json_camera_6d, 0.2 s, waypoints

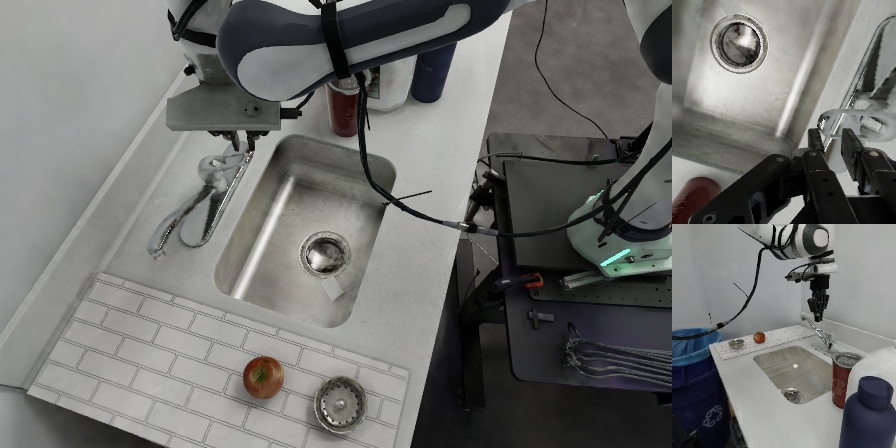R -148 -131 691, -3 45 89, -100 1 -4, 20. Camera 747, 0 -45 -89
{"arm": {"position": [-0.148, -0.131, 0.691], "rotation": [0.028, 0.895, -0.445, -0.999, 0.010, -0.042], "gripper": 0.020}}

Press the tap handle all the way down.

{"arm": {"position": [-0.121, -0.143, 0.650], "rotation": [0.026, 0.897, -0.442, -0.999, 0.010, -0.039], "gripper": 0.048}}
